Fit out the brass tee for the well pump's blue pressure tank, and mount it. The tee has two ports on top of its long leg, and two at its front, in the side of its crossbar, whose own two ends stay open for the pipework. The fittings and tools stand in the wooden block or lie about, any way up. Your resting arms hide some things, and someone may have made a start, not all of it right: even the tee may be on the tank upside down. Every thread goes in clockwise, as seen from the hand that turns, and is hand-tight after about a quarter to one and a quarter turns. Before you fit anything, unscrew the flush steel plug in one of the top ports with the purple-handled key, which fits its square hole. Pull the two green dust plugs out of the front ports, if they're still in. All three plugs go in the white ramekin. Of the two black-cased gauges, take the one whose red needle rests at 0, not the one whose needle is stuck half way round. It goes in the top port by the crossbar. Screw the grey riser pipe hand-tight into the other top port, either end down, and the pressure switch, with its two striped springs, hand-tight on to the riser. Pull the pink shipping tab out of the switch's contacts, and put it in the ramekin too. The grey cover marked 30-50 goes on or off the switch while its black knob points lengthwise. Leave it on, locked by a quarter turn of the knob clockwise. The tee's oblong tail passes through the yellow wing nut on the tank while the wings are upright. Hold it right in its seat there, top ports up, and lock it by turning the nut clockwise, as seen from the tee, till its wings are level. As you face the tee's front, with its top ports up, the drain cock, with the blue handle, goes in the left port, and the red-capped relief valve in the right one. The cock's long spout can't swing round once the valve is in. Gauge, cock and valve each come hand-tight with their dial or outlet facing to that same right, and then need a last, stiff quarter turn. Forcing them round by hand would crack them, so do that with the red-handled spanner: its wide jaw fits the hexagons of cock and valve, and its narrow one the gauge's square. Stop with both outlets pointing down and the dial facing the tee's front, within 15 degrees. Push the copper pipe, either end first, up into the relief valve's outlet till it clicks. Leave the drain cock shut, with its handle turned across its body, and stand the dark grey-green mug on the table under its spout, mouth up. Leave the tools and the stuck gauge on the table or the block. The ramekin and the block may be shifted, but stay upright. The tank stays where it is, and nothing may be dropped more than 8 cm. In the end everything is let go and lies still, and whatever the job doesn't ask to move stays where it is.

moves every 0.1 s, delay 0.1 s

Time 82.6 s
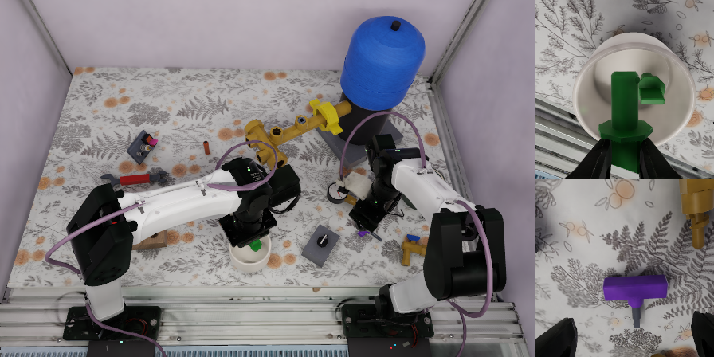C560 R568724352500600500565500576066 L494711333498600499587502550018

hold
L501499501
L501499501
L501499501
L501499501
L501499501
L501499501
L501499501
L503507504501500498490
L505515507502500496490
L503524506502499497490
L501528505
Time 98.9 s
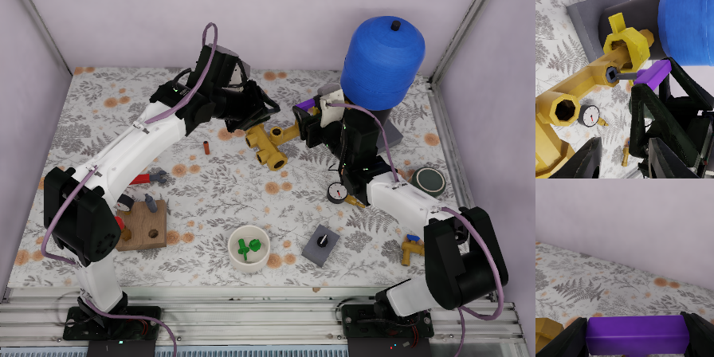C560 R526677402453516587588499548051 L506671391571560537563422504030

R500495502
R500495501
R500495501
R500496501
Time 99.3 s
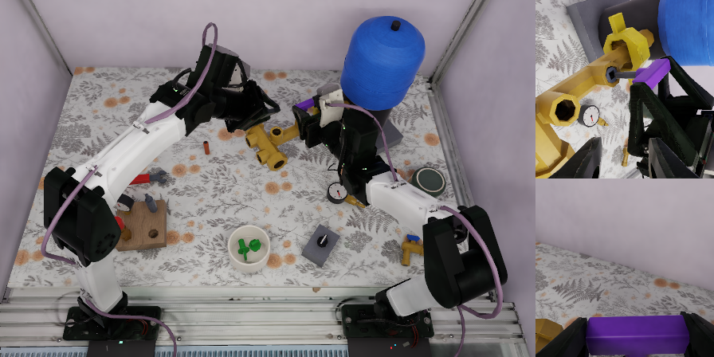C560 R526676403453516587588499548051 L506671391571560537563422504030

R500497501
hold
hold
hold
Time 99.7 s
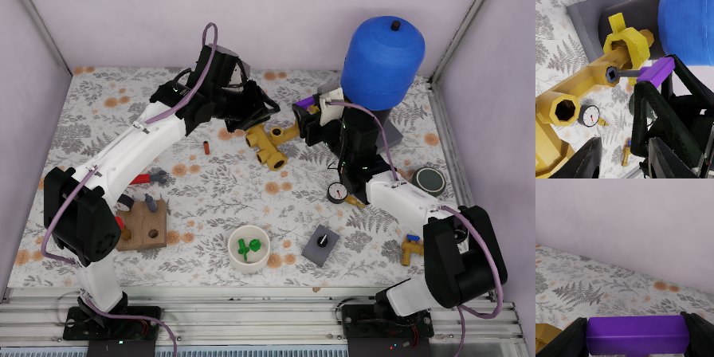C560 R525675403453515587588499548051 L506671391571560537563422504030

hold
R499500499
R498500499501500500490
R497501499
R496501498
R497503498
R498505498
R499507499
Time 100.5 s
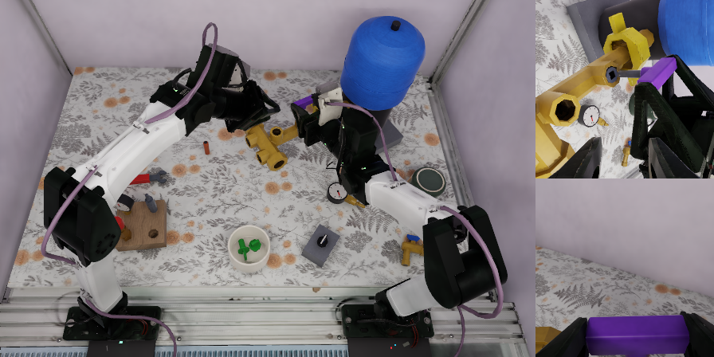C560 R524674403452513587587498548051 L506671391571560537563422504030

R500508499
R500510499
R500510498
R501511498
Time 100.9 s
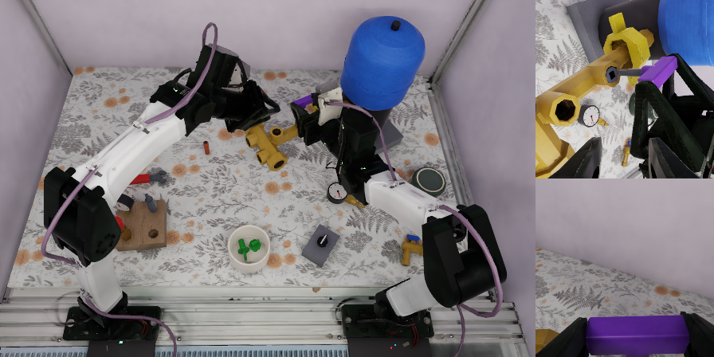C560 R524674403452512587588498548051 L506671391571560537563422504030

R501512498
R501514498
R502516498
R502517497
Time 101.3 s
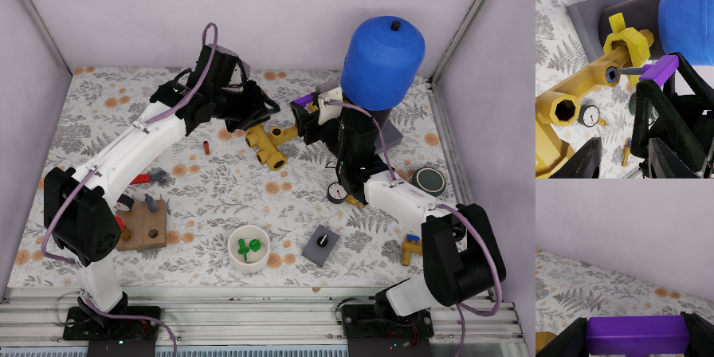C560 R524674403452511587588498548051 L506671391571560537563422504030

R503518497497500499490
R503518496497500499490
R503519496496500499490
R503519496496500499490
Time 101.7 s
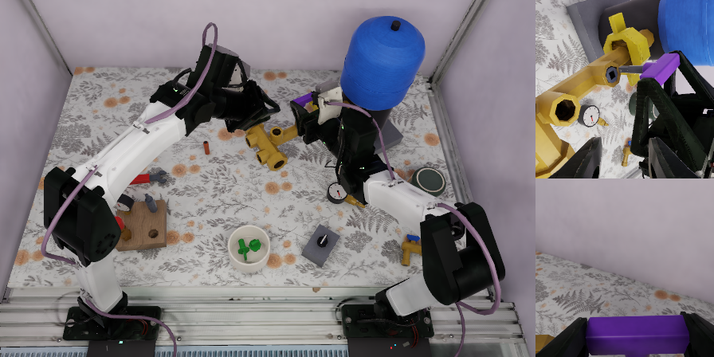C560 R524673404452510587588498548051 L506671391571560537563422504030

R503520496496500498490
R503520496496500498490
R503520495496500499490
R503518496496500499490
R502511498
